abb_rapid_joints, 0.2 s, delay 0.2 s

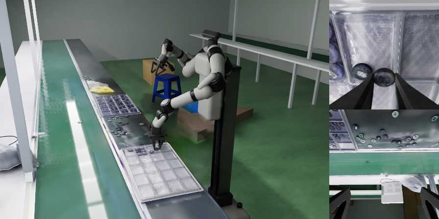R joints 46 77 110 -142 22 -66 -91, 276 -251 345, 57 -1 -82, 2 100 0, 89. L joints -50 53 -69 -97 -9 31 -58, 433 235 43, 0 0 -100, -100 5 0, 27. Camera 939 1685 828, -33 -88 -34, -93 36 0
T_ROB_R: MoveAbsJ [46.5,77.3,109.7,-141.9,21.6,-66.5,-91.2], vmax, fine, tool0;
T_ROB_R: g_MoveTo 89.3;
T_ROB_L: MoveAbsJ [-49.9,53.4,-69.4,-96.8,-9.2,30.8,-57.8], vmax, fine, tool0;
T_ROB_L: g_MoveTo 26.7;

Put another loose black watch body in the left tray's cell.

T_ROB_R: g_MoveTo 89.1;
T_ROB_L: MoveAbsJ [-50.0,53.4,-69.4,-96.8,-9.2,30.9,-57.8], vmax, fine, tool0;
T_ROB_L: g_MoveTo 42.1;
